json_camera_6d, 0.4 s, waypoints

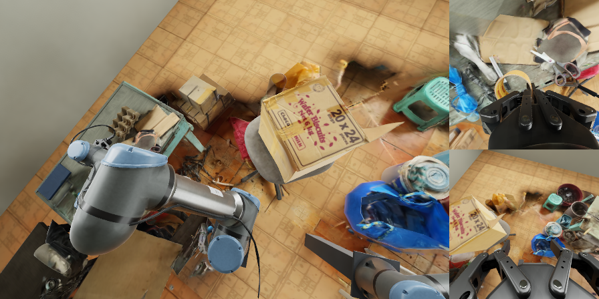R 673 38 456, 22 -22 95, 97 19 -18, 87. L -487 80 1029, 11 25 96, 84 -54 4, 6. Camera 1047, -11 -25 -96
{"right": {"position": [0.673, 0.038, 0.456], "rotation": [0.144, -0.955, -0.259, 0.965, 0.193, -0.176], "gripper": 0.087}, "left": {"position": [-0.487, 0.080, 1.029], "rotation": [-0.532, -0.803, 0.271, 0.839, -0.542, 0.041], "gripper": 0.006}}

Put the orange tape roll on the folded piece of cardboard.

{"right": {"position": [0.673, 0.038, 0.456], "rotation": [0.144, -0.955, -0.259, 0.965, 0.193, -0.176], "gripper": 0.087}, "left": {"position": [-0.488, 0.074, 1.020], "rotation": [-0.530, -0.805, 0.267, 0.841, -0.539, 0.043], "gripper": 0.000}}
